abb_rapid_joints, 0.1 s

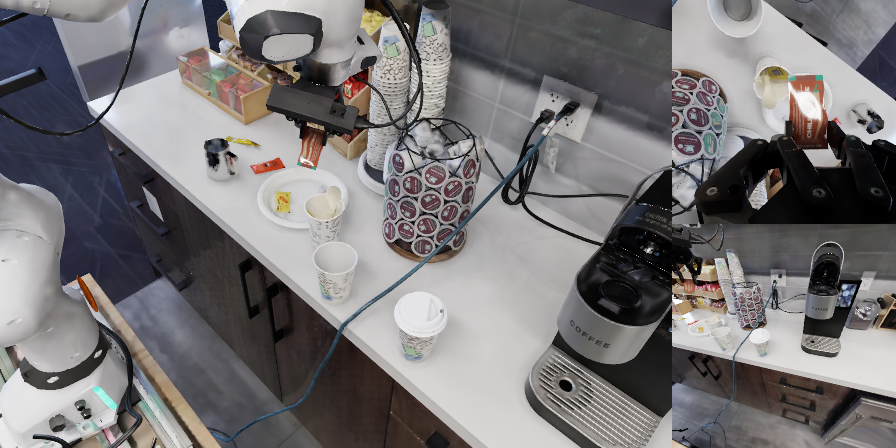R joints -27 -12 15 -125 24 115 -56, 508 -24 327, 11 30 -95, -56 80 19, 39. Camera 13 -649 863, 48 55 -69, 75 -66 0
MoveAbsJ [-26.8,-12.4,15.0,-125.2,24.0,114.7,-56.0], vmax, fine, tool0;
g_MoveTo 39.2;

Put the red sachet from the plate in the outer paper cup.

MoveAbsJ [-26.4,-17.7,4.7,-140.0,40.5,124.5,-87.8], vmax, fine, tool0;
g_MoveTo 20.3;
